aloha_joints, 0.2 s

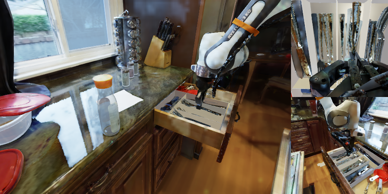R joints 12 6 -16 -148 4 155 -18, 443 -35 -69, 0 0 -100, -17 99 0, 6. Camera 201 606 326, 61 -63 -47, -72 -69 0
[0.209, 0.099, -0.277, -2.582, 0.076, 2.707, -0.312, 0.07]

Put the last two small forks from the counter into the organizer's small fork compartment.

[0.204, 0.123, -0.269, -2.578, 0.092, 2.726, -0.325, 0.00]
